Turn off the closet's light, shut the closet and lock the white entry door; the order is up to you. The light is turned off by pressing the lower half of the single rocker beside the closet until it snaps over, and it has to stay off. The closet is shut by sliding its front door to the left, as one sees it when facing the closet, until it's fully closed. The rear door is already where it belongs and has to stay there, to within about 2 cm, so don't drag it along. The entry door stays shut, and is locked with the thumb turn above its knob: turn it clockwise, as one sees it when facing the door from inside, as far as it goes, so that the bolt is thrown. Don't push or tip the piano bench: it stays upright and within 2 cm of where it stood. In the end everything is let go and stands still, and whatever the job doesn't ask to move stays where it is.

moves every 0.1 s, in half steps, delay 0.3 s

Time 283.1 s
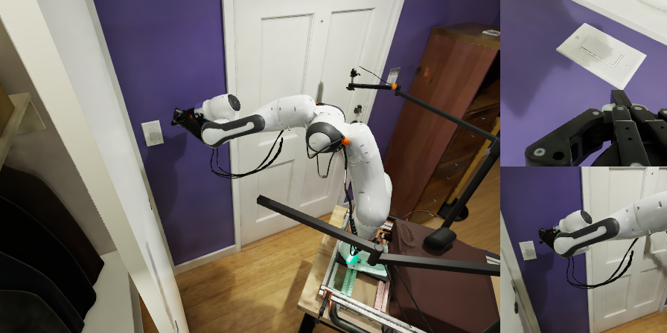C540 R411660520417543534447419475000e565625450

R491490505
R492494503
R494498503
R496500502
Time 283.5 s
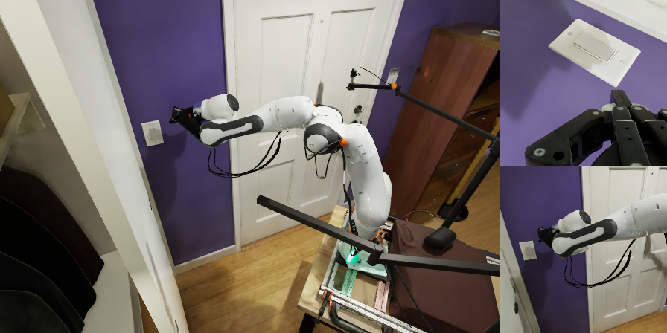C540 R410658520416542535448418475000e563626450

hold
hold
hold
hold
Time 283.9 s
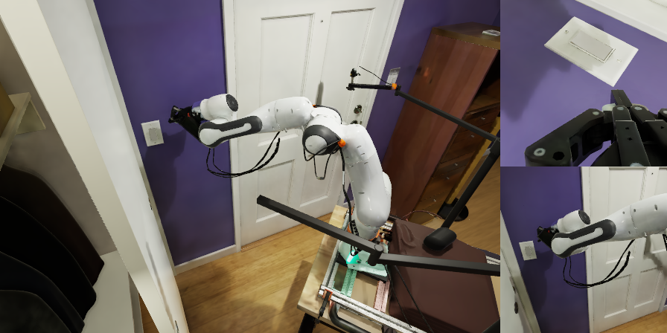C540 R409658521416541536449418475000e562627450

hold
R481516494498502500500
R459532489496502502500
R422562477491504505500
R393588469489506507500
R377606469489510509500
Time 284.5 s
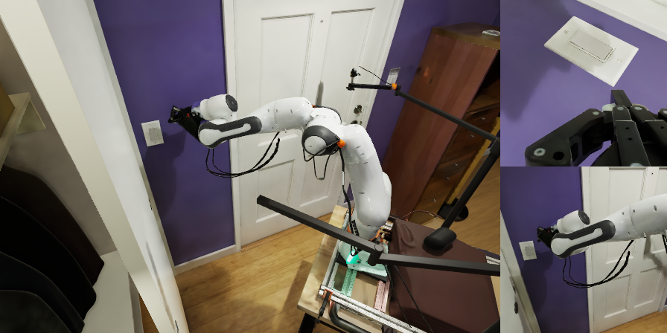C540 R408659520416541536449417476000e560630450

R370614472490514513500
R391594489492516513500
R413572502494516513500
R442542513495514511500
